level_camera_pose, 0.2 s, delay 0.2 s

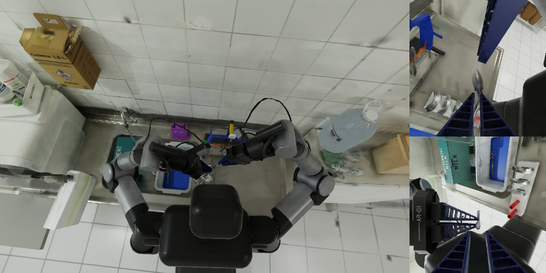R 78 829 208, -67 74 -5, 74 67 -4, 24. L 32 868 188, 78 62 -6, 21 -36 -91, 10. Camera 1326, 1 93 37, 100 -1 0
R520707302433574495574567496024 L508717297578562494521464409010

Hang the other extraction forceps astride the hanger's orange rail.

R518708301432573495574568497024 L508717297578562493522464409000
